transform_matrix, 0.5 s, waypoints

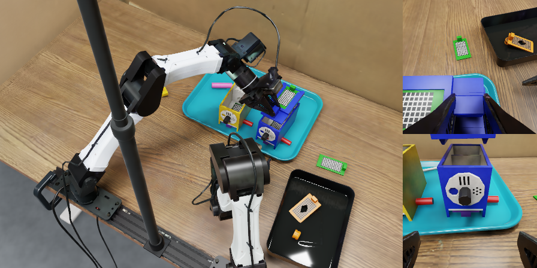R 343 -101 64, 96 -9 -27, -9 -100 0, 89. L 449 -100 158, -6 -84 -54, -100 9 -3, 26. Camera -259 -285 1067, 48 29 -83, 51 -86 -1
right matrix: 0.274 -0.089 0.958 0.343 -0.020 -0.996 -0.087 -0.101 0.962 0.004 -0.274 0.064; gripper: 0.089
left matrix: -0.078 -0.995 -0.057 0.449 -0.540 0.090 -0.837 -0.100 0.838 -0.035 -0.545 0.158; gripper: 0.026

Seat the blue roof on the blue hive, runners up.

right matrix: 0.275 -0.090 0.957 0.343 -0.020 -0.996 -0.088 -0.101 0.961 0.005 -0.276 0.064; gripper: 0.090
left matrix: -0.047 -0.997 -0.066 0.445 -0.568 0.081 -0.819 -0.100 0.822 -0.001 -0.570 0.143; gripper: 0.000
